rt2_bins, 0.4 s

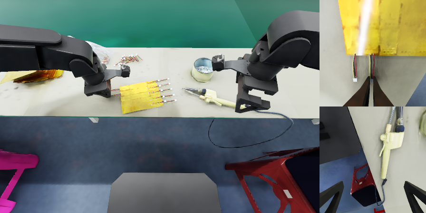R 443 -193 106, 0 0 -100, 96 -28 0, 99. L 504 212 15, 3 -8 -100, -97 -23 -1, 5. Base. Camera 217 26 426, 50 0 -86, 1 -100 0

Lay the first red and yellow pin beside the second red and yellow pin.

0 128 128 128 128 128 128 1 128 128 128 128 128 128 204 128 128 128
